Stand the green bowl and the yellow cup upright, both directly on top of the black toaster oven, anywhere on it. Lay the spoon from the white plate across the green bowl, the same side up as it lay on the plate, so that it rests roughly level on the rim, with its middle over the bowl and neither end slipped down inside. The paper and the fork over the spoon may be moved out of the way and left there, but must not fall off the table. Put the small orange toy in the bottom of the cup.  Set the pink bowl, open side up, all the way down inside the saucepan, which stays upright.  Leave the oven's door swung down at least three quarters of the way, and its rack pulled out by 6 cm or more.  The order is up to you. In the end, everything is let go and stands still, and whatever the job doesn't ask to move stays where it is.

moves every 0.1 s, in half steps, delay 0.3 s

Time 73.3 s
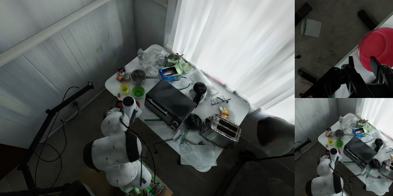C563 R467797368498598519492481598035e466655272

hold
hold
hold
hold
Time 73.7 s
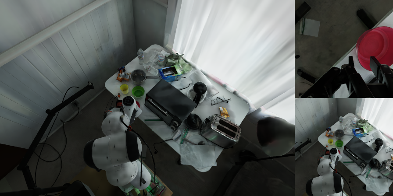C563 R468797369498598520493480598035e466655272

hold
R501524504
R502542508
R500546508
R497552507
R495548507499502506500
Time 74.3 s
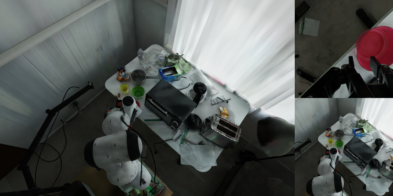C563 R468798370499598520493480598035e468655274

R491542508499502506500
R491534508499502506500
R493528507499502506500
R493524507
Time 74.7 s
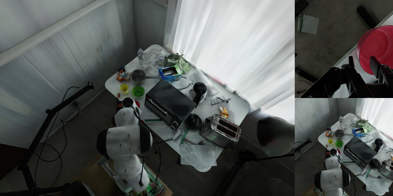C563 R469804371501598520492480598035e477657282

R493522506
R495522505
R497522505
R499518504
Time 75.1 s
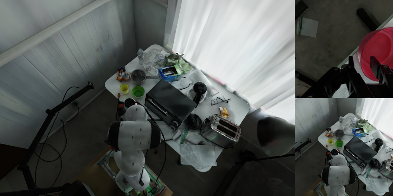C563 R468808371498598520493479598035e486659288

R498512502
R498506502
hold
hold
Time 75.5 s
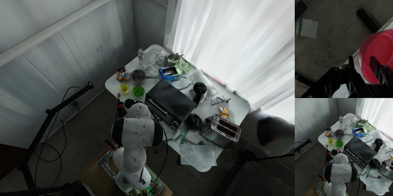C563 R468811372498598520493480598035e489661291

hold
hold
R502500500500500498464
R502500500500500498464
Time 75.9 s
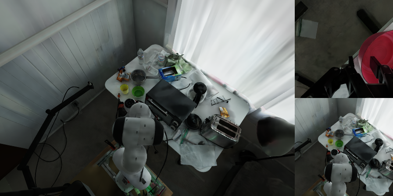C563 R467812372497598520493480598035e489661292

R502498500500500498467
R504498499500500500477
R504498499500500500487
hold
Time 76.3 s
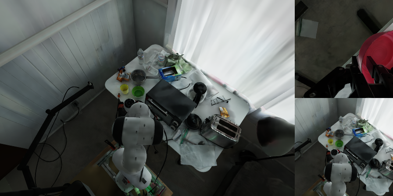C563 R467812372498598520493480598018e489661292

R504500497
R504500497
R504500497
R504500497
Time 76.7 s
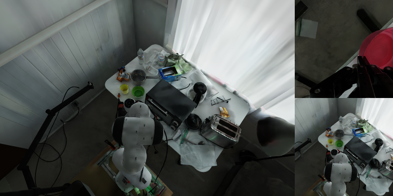C563 R467812373498598520493480598003e489661292

hold
hold
hold
hold
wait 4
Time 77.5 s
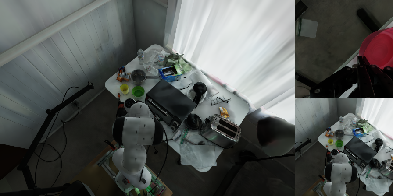C563 R468812373498598520493480598003e489661292

hold
R500472502
R501446506
R508424521
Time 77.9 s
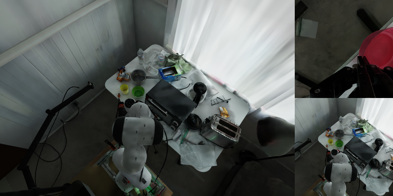C563 R468812373498598520493480598003e489661292

R520416527500500492497
R524416536500500490497
R521418545498500490497
R517420562498500492497
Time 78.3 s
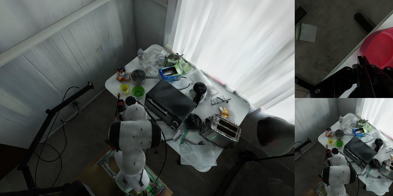C563 R467805375494598521495479598003e485659287

R512422577
R508436588
R506446597496502503497
R505462603497504505497
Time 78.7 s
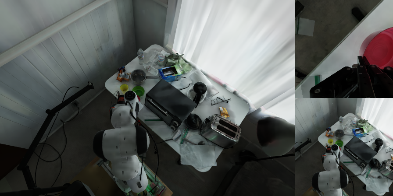C563 R470794380499598521495479598003e474656280

R500476610498506509497
R501486614496508509497
R501494616496508511497
R499498616496508509497
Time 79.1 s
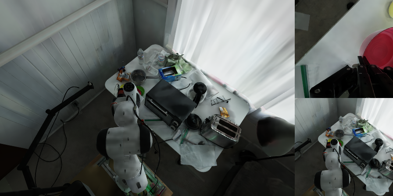C563 R473786392502598522493478597003e478657282

R499500616495508507497
R501502616495508505497
R505502615495508503497
R510504616496508503497
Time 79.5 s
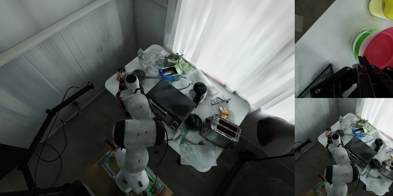C563 R474784406500597522495478597003e491661291

R512506616496508501497
R514510616496508501497
R516514615494508499497
R516520609494508499497
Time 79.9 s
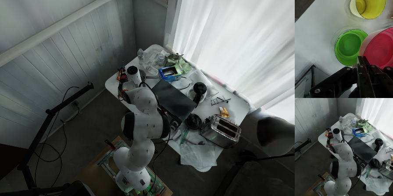C563 R474781420499597522496478597003e497668301

R517524601496508499497
R516528587495508497497
R515530562495508497497
R515530552495506495497
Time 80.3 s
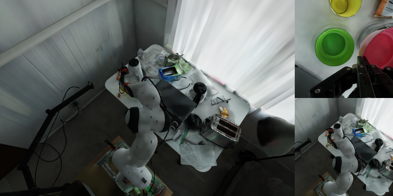C563 R475780434498597522497478597003e500675310

R516528546495506495497
R517526543495506495497
R516526540495506495497
R517528535494506493497
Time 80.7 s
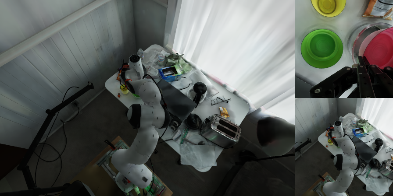C563 R475781442497597522498478597003e501681316

R517530533494504493497
R517530531494504493497
R516530529494504493497
R517528523494504493497
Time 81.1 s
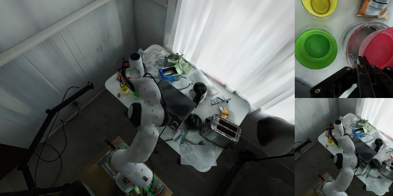C563 R475781446496597522499478598003e500685319

R518528519496504493497
R517526513496504493497
R518526510496504493497
R518526509494504493497
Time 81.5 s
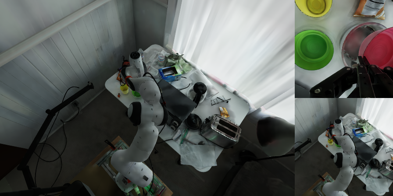C563 R475781449496598522500478598003e500687321

R518526509494504493497
R512524508497504495497
R506516507
R503508504
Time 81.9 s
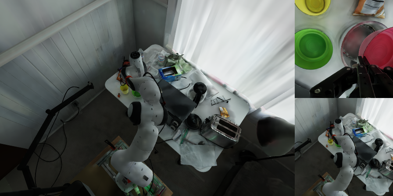C563 R476782450497598521500479598003e500688322

hold
R502496498
R502496498
R501496496
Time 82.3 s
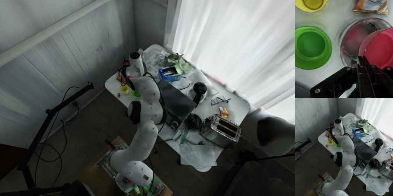C563 R477785451499598520500480598003e499690324

R499498496
R499498496
R499498496
R499498496
R499498496
R499498496
R497522496494500499497
R498546498490498500497
R496564503490500500497
R496576511
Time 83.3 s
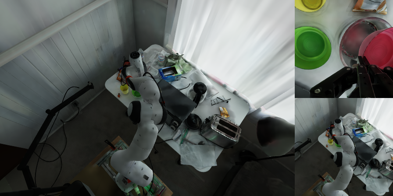C563 R477785451500598520501480598003e499691324

R497578515
R497570517
R498558521
R497538523507500503497
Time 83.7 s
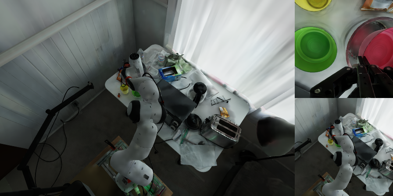C563 R477791449501599515501485599003e498692326

R497532523507500503497
R497528523507500503497
R496528521507500503497
R496530521507500503497
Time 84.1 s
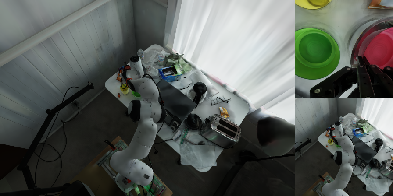C563 R477800448501599513501487599003e498697328

R496534519505500503497
R495536517
R495534517
R495528517505500503497
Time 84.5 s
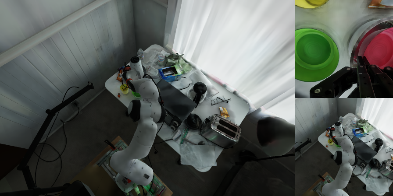C563 R477802449501599514501486599003e498698329

R496520519505500503497
R496516519507500503497
R496514519507500503497
R496512519507500503497
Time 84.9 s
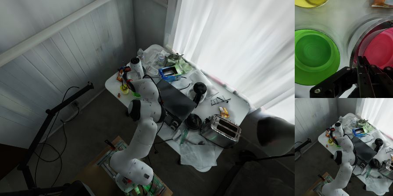C563 R477805449501599513501487599003e498699330

R497512515
R498508511
R497504507
R499500504500500500514
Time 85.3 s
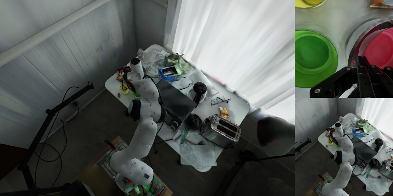C563 R477806450500599515501485599003e498700330

R498496502500498500505
R500496502500498500505
hold
R501502496
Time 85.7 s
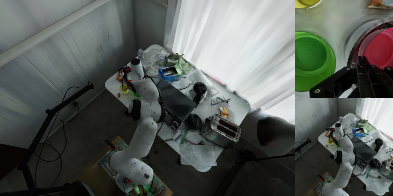C563 R476807451500599516501484599008e498701331

R501502496
R501502496
R501502496
R501500496
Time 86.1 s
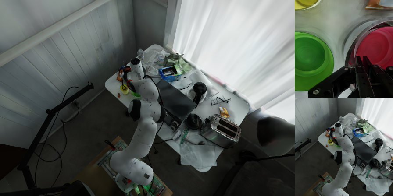C563 R476806451500599516501484599009e498701331

R501500496
R501500496
R501500496
R501500496
R501500496
R501500496
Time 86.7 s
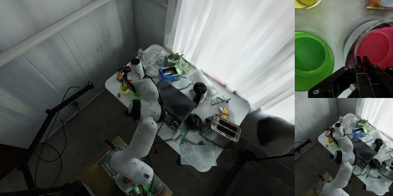C563 R476807451500599516500484599009e498701331

R501500496
R501500496
R499500496
R499500496
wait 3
R500472498
R500446498
R499426484500502500500
R498412470500504500500
R496426442500506500500
R495446415500510500500
R497468396500512500500
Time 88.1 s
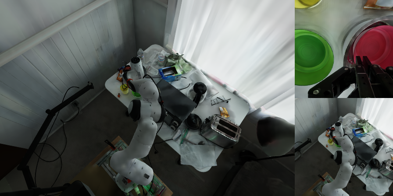C563 R477801451500599516501484599009e498698329

R496480393504514499500
R494490391506514501513
R494496391506516501513
R492500393506516501522
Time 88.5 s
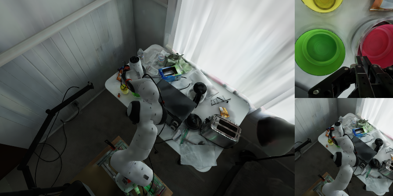C563 R476794442500599515503485599009e499688323

R491502396508516500513
R493496426508512500511
R492494432508512500505
R492492440508512500500
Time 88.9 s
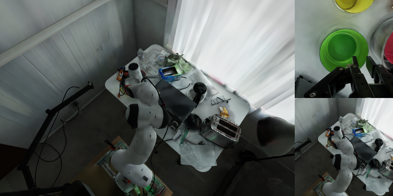C563 R476796428502599515508484598026e499679315

R491492445509512502500
R492488461509510502500
R494486469509508502500
R493486475509508502500
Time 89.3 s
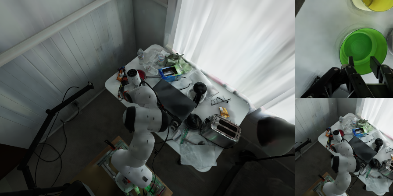C563 R475798417503599516512484598035e497673309

R492486479509508502500
R490488482509508502500
R490486484509508502500
R491486486509506502500
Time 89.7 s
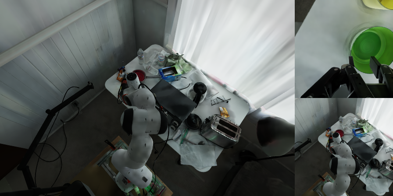C563 R475799412503599516514483598035e495670305

R493486487509506502500
R494486489507506503500
R493486495507506503500
R492484502509506502500
